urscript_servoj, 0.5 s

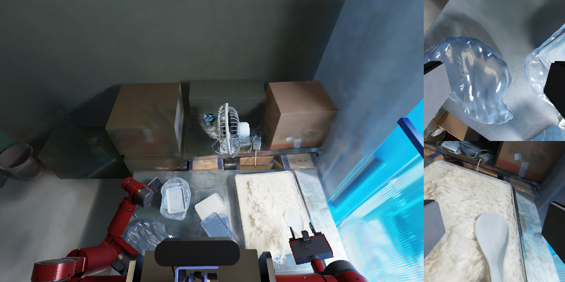R joints 51 -92 78 116 -51 -15 -153, 283 -436 217, 92 -1 -39, 12 -95 30, 78. L joints -110 -101 124 -105 2 127 -80, 400 325 186, 4 6 -100, 73 -69 -1, 78. Camera -58 -27 1274, 63 0 -77, -1 -100 0
servoj([0.8905, -1.6055, 1.3623, 2.0194, -0.8959, -0.2554, -2.6780]) # right
rq_move(1) # right
servoj([-1.9171, -1.7555, 2.1562, -1.8387, 0.0381, 2.2232, -1.3938]) # left
rq_move(1) # left

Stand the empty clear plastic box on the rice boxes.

servoj([-1.8656, -1.8581, 2.3079, -1.7362, 0.1514, 2.1156, -1.9023]) # left
